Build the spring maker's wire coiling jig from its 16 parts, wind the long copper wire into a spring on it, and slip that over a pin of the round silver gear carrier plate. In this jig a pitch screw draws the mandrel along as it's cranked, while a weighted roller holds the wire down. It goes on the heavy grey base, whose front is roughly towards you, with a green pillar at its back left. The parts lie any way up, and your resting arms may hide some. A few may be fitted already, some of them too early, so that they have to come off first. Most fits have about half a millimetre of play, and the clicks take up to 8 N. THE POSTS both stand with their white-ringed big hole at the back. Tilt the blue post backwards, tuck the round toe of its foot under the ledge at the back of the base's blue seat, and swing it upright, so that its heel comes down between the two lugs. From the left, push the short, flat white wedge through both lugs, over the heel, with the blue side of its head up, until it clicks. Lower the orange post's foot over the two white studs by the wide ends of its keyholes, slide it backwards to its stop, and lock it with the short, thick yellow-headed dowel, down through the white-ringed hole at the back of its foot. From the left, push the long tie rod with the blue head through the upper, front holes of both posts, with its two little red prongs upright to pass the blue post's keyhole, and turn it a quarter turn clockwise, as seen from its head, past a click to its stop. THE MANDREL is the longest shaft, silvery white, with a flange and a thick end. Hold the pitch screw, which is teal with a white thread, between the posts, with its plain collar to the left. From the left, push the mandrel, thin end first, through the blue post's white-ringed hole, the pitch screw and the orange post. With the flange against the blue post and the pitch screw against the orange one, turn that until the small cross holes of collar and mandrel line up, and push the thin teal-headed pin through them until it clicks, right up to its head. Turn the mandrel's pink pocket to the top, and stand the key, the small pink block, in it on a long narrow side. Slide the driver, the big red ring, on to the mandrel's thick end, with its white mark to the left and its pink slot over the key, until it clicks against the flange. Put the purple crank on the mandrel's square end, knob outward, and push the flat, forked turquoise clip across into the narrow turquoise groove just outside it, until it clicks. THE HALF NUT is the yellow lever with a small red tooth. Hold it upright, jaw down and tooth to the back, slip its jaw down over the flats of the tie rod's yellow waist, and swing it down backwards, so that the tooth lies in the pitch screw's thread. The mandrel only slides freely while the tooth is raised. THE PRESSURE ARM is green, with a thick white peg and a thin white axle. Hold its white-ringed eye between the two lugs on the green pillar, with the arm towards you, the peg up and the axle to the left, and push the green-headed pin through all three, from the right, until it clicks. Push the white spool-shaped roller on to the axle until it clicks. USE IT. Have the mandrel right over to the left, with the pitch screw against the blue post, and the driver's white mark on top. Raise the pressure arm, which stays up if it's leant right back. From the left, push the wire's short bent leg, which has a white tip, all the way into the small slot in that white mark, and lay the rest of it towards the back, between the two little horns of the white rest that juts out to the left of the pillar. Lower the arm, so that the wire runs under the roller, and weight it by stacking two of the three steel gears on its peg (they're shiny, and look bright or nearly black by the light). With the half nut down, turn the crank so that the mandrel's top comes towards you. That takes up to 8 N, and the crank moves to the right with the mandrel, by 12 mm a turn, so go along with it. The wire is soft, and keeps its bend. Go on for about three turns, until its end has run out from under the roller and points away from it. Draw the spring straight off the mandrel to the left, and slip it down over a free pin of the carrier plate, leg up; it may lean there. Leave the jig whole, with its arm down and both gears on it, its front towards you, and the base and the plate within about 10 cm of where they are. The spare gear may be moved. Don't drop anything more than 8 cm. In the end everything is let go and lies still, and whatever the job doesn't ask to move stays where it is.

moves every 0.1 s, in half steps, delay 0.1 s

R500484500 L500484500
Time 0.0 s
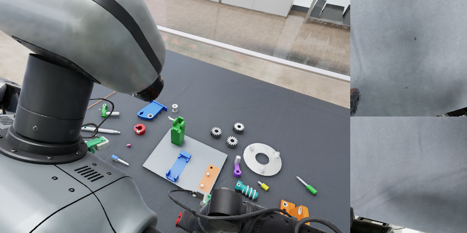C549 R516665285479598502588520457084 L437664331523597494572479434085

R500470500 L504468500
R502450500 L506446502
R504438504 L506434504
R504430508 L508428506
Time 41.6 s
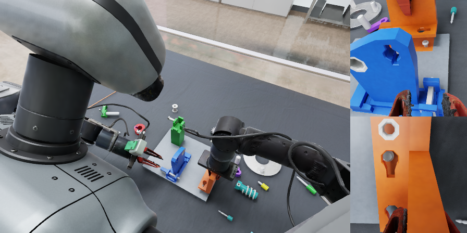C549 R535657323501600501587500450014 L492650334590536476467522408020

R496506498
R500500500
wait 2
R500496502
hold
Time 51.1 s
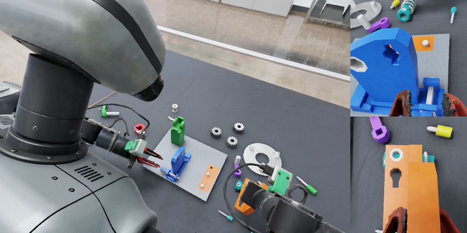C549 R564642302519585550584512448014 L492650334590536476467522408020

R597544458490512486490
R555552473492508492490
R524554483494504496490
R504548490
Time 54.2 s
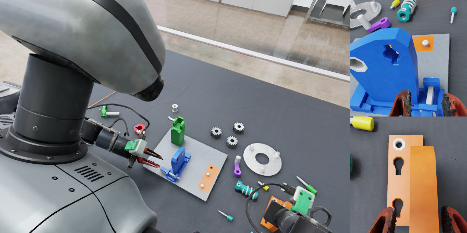C549 R579654294529587541581501441028 L492650334590536476467522408020

R535414555494500504500
R548390579496500504500
R550378591494498506500
R546388587492498508500
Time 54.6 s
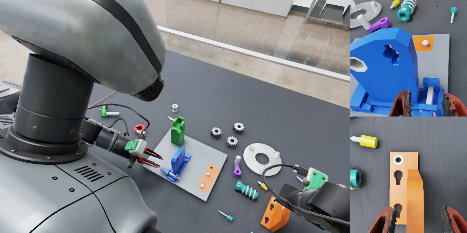C549 R584641300523592531581500441028 L492650334590536476467522408020

R538404579490498510500
R521440555486498512500
R511466536484498512500
R492514504480496514500
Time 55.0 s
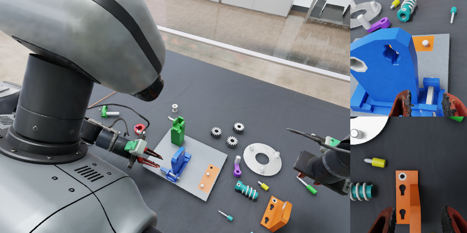C549 R590628309514597520581500441028 L492650334590536476467522408020

R482548482478498515500
R471580457480498516500
R465596443482500514500
R465592443486500512500
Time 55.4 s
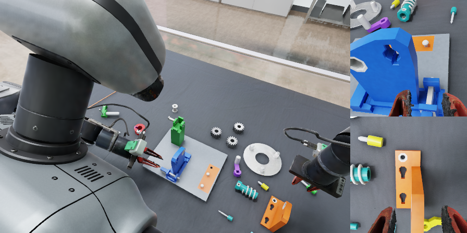C549 R587637306505600507581500441028 L492650334590536476467522408020

R469580445488500510500
R479556459492500506500
R485540470494502504500
R492520484
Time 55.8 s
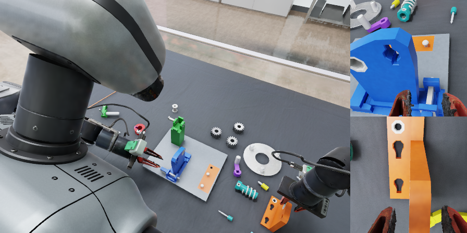C549 R582650298500600501581500442028 L492650334590536476467522408020

R498508492
hold
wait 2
R500512502
R500526504
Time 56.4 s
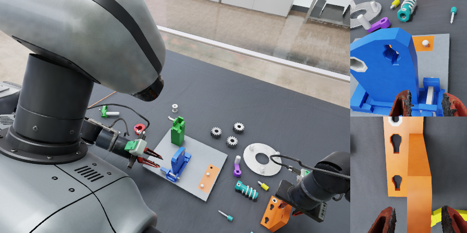C549 R582652297500600500581500441028 L492650334590536476467522408020

R498544502
R496556502
R492552500498498500500
R492544500
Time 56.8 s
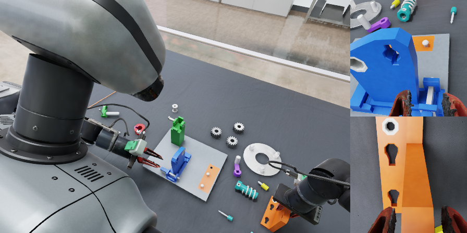C549 R583659297501600501581500441028 L492650334590536476467522408020

R492532502
R494526502498496502500
R494514502
R496506502
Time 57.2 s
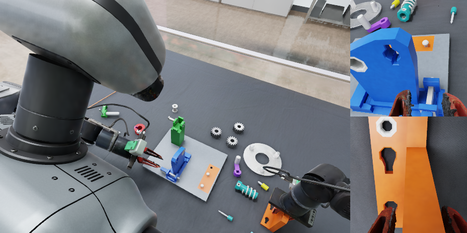C549 R582665297500600499581499441028 L492650334590536476467522408020

R498502504502498500471
R498502504502498500471
R498502502500500500484
R498500502500500500487
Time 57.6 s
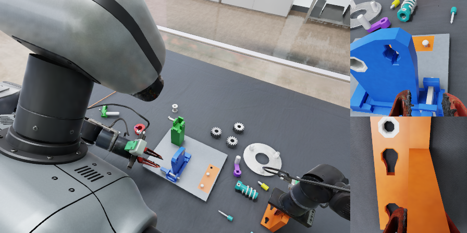C549 R582665297500600500581500442014 L492650334590536476467522408020

R498500502500498500487
R498500502500498500487
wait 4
R498482498
R500462496500502502490
R492442504500502500490
R492430514502500498490
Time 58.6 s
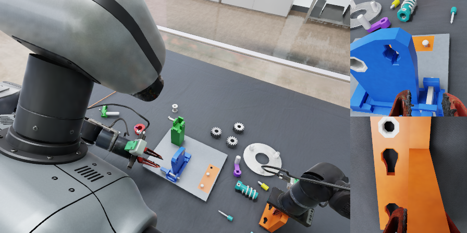C549 R580662297499600499582500442014 L492650334590536476467522408020

R461428531502498498490
R439432545504496498490
R404444566504490498490
R384456573504490498490
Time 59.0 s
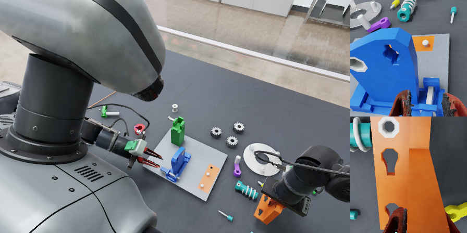C549 R571651301500600498582499442014 L492650334590536476467522408020

R370476579504488500490
R366490579504486500490
R378508573502486500490
R386522567502488500490
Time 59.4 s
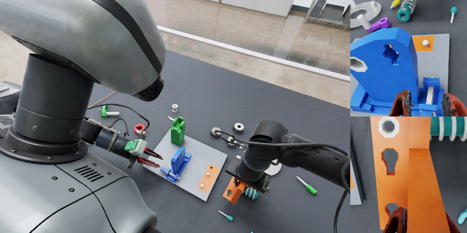C549 R549648314500600499584499445014 L492650334590536476467522408020

R415538546500492500490
R435544530500492502490
R466540511
R486532502498498500490
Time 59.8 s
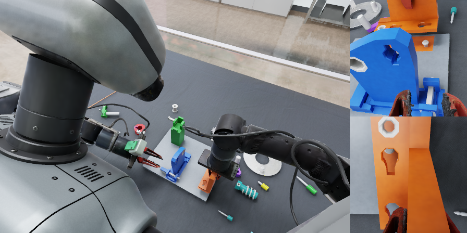C549 R534654323500600501587500450014 L492650334590536476467522408020

R498518498
R502506498
hold
R506498500
